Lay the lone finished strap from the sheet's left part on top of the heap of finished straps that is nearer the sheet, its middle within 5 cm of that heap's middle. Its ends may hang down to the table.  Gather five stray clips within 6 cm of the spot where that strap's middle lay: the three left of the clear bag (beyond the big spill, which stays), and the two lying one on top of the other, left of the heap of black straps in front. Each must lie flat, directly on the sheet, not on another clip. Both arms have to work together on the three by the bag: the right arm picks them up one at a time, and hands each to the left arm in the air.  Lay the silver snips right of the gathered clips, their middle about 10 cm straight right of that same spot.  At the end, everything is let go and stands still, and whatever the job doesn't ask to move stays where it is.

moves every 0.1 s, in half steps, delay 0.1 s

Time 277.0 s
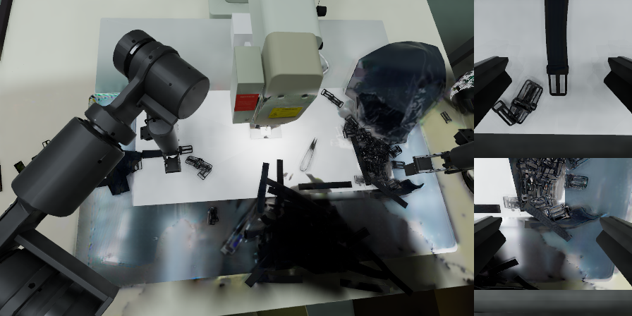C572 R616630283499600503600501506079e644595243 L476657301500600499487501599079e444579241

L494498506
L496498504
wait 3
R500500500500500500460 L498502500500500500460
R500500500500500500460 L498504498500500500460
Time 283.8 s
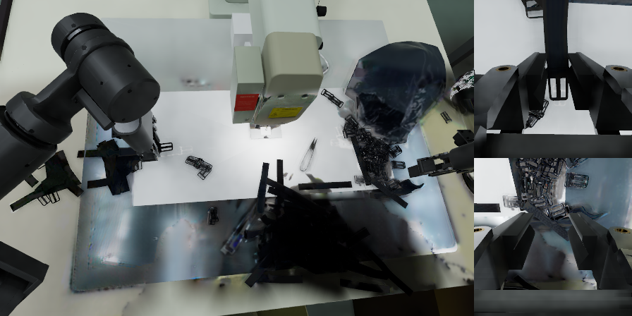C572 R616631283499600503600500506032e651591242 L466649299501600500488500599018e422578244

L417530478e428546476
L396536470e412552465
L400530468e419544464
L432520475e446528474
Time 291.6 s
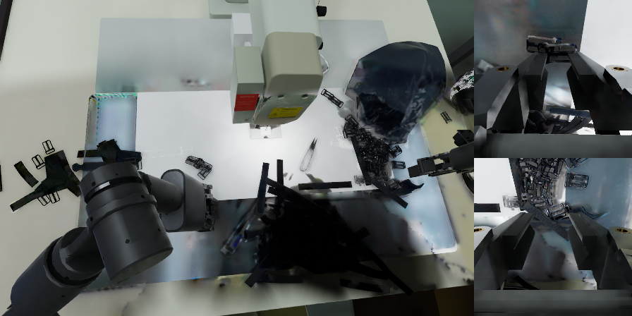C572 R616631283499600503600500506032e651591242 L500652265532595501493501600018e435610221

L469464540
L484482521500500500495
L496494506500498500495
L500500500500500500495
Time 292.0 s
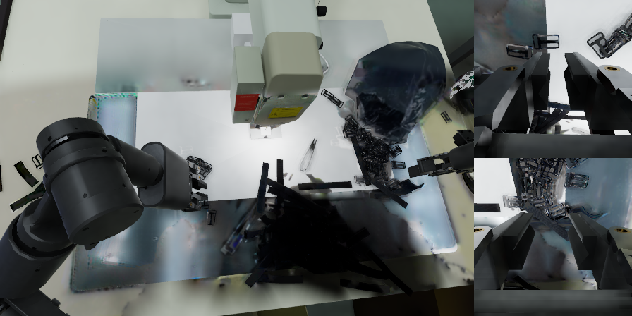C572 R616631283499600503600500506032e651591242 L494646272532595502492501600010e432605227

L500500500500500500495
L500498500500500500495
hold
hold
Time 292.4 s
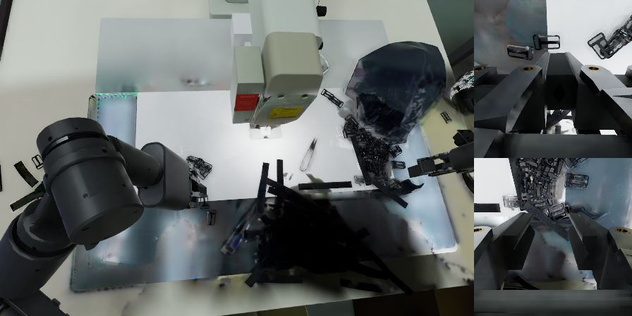C572 R616631283499600503600500506032e651591242 L494646272531595501492501600000e432605226

hold
L504508498500498500540
L506516494500496500540
L506520494500496500537
L504518494500498500517
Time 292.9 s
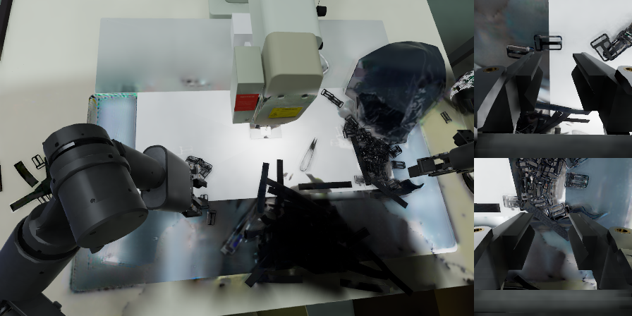C572 R616631283499600503600500506032e651591242 L495648272531595502491501600034e433606225

L504514494
L504512496500498500500
L502510498
L502510496
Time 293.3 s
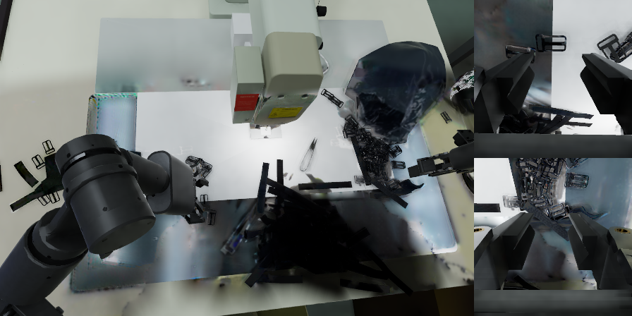C572 R616631283499600503600500506032e651591242 L496651271531595502490501599044e433608224

L504510496500498500500
L504510496
L502508498e492504497
L502508498
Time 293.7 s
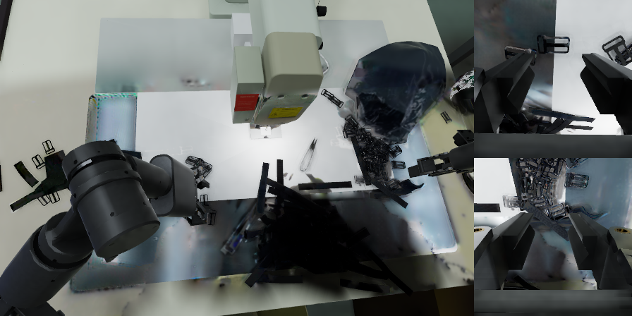C572 R616631283499600503600500506032e651591242 L497653270531595503489501599044e433609222

L502506498500498500500
L502506498
L500506498
L502504498
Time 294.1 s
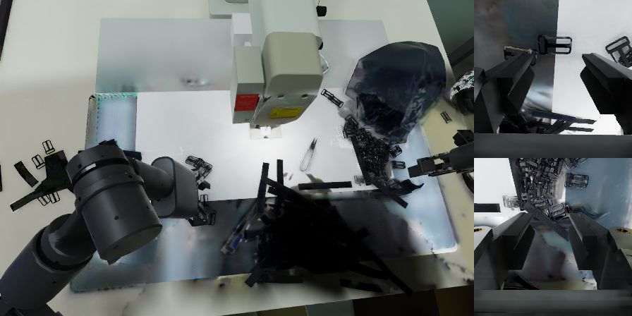C572 R616631283499600503600500506032e651591242 L497654270531595503488501599044e432609222

L502504498
L500504498
L500504500500498500500
L502506500
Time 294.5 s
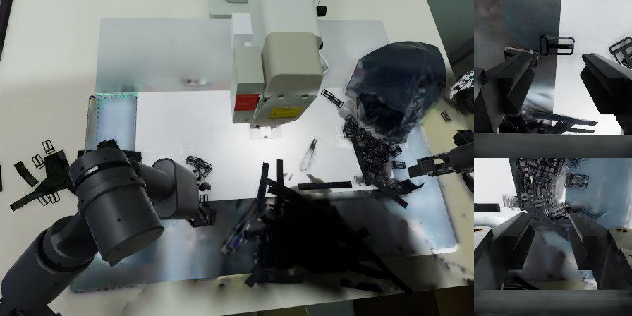C572 R616631283499600503600500506032e651591242 L497655269531595503487501599044e432610221

L502506498
L500504498
L500504498
L502504498
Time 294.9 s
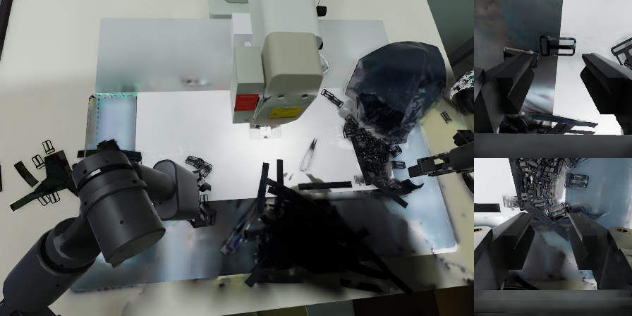C572 R616631283499600503600500506032e651591242 L498656269532595503487501599044e432610221

L502504500
L500502500500498500500
hold
hold
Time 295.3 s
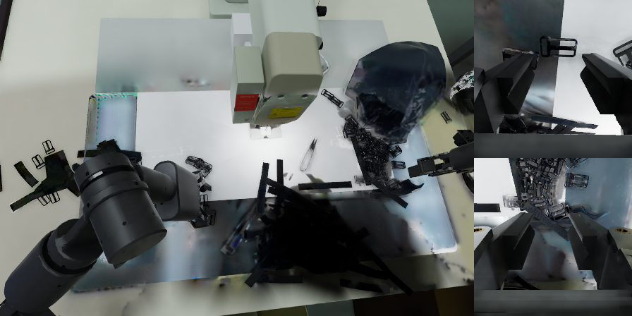C572 R616631283499600503600500506032e651591242 L498657269532595504486501599044e432611220

hold
hold
L500502500500500500484
L498502500500500500484
L496502500500500500489
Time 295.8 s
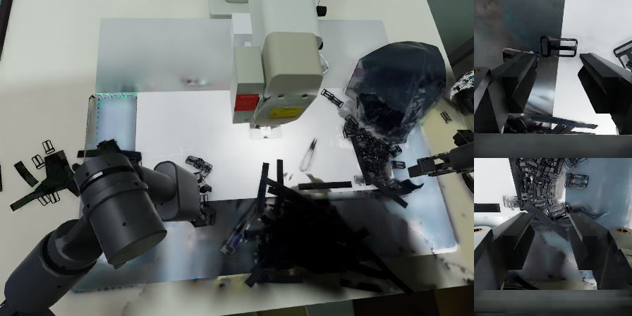C572 R616631283499600503600500506033e651591242 L498657269532595504486501599032e432611220

L496502500
L498504500
L500504500
L500506500
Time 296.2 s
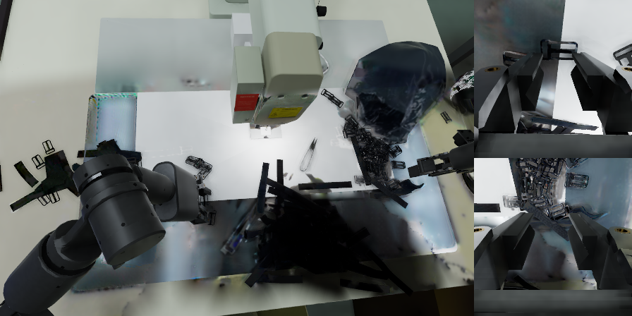C572 R616631283499600503600500506033e651591242 L497657269531595504486501599026e432611220

L500506500
L498506500
L500504500
hold
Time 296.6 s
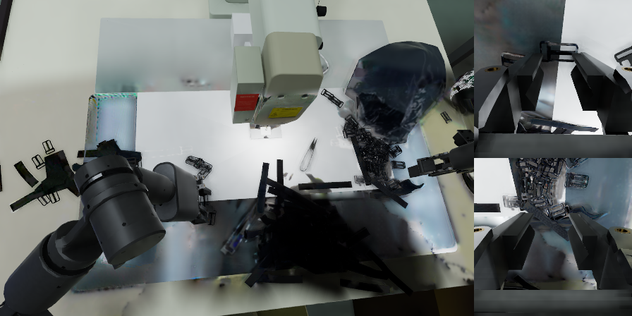C572 R616631283499600503600500506033e651591242 L497658269532595504486501599026e431612220

L500504500
L500506500
L500506500
L500504500
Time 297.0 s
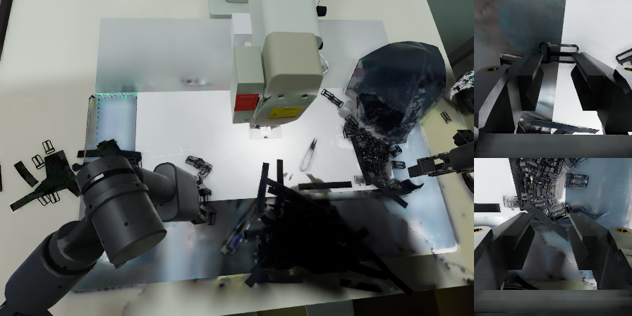C572 R616631283499600503600500506033e651591242 L497659269532595504486501599026e431612219

L500504500e507506492
L500500500
L500500500
L498500500
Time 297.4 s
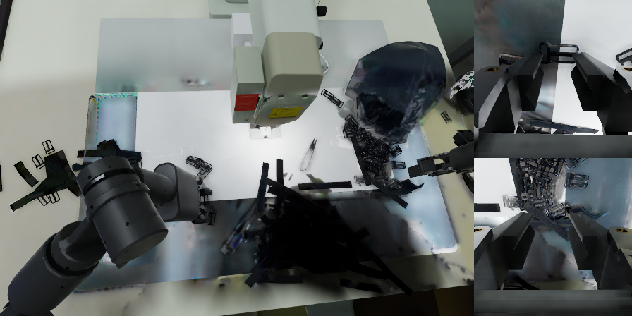C572 R616631283499600503600500506033e651591242 L498659269532595504486501599026e432612219

L498498500
L500496500
hold
hold
hold
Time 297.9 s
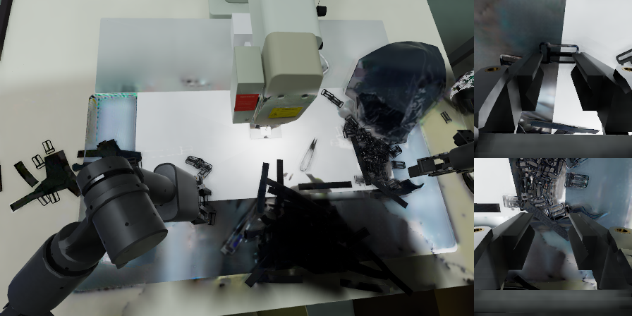C572 R616631283499600503600500506033e651591242 L497659269532595504486501599027e432612219

L498502500
L498504500
L500502500500500500495
L500502500500500500495
L500500500500500500495
L500500500500500500494
L500502500500500500495
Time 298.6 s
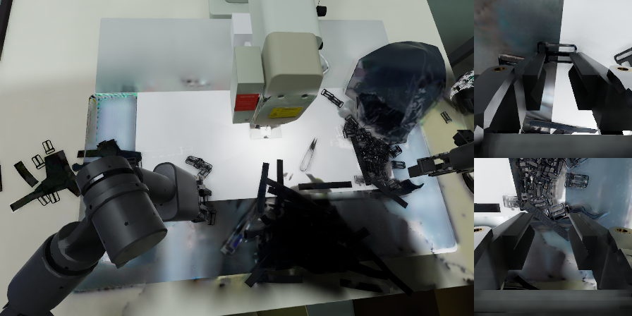C572 R616631283499600503600500506033e651591242 L497659269532595504486500599021e432612219

L500500500500500500494
L500500500500500500494
L500500500500500500495
L500500500500500500495
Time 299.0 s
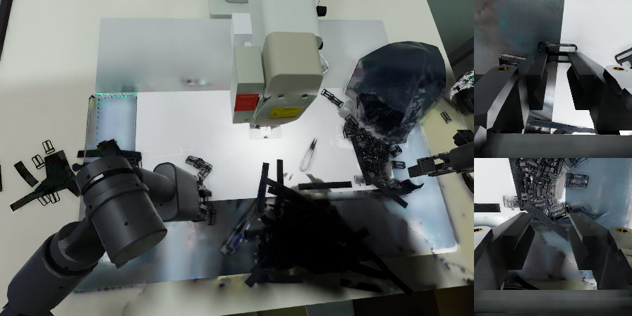C572 R616631283499600503600500506033e651591242 L497659269532595504486500599018e432612219

L498488502500500500507
L496474506
L476456528
L458442551
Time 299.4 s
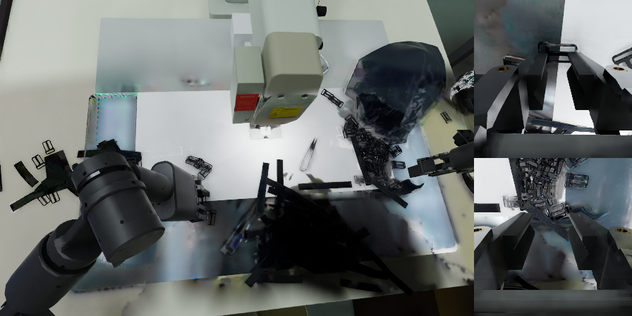C572 R616631283499600503600500506033e651591242 L496656270531595503487501599018e432611221

L460450551
L469464540
L484482521
L495494508
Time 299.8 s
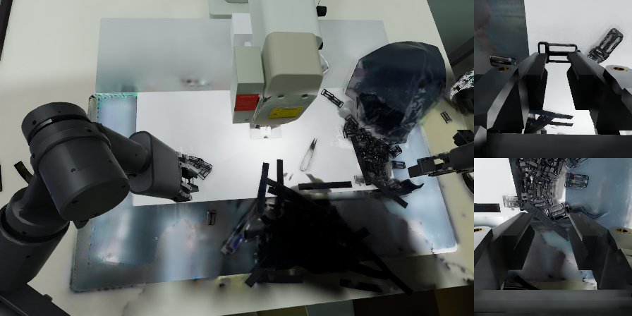C572 R616631283499600503600500506033e651591242 L488647279531595504486501599018e429604227

Le492496505
hold
hold
hold
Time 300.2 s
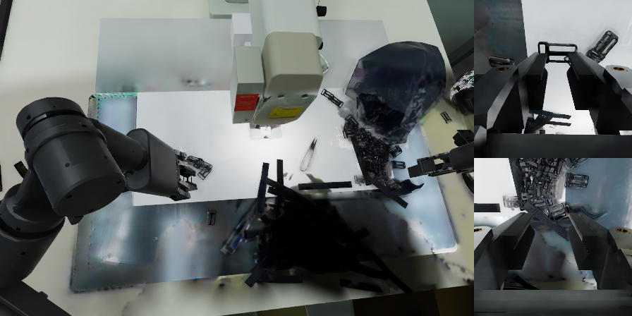C572 R616631283499600503600500506033e651591242 L488647279531595503486501599018e428603228

L498502504e496496504
L491510515500504502500e491490509
L481518533500510504500e487478519
L472522548500512504500e482470527
